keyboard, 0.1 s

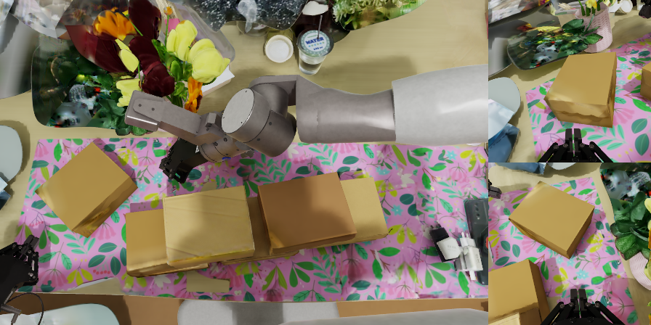R -142 699 266, -63 77 5, 18 9 98, 2. L -378 744 137, 29 32 90, 90 23 -37, 2. Camera 823, 0 93 36, 100 0 0

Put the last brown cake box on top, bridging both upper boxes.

R> a3 f12 w3 i3 q3 j4 L> a2 f8 q1
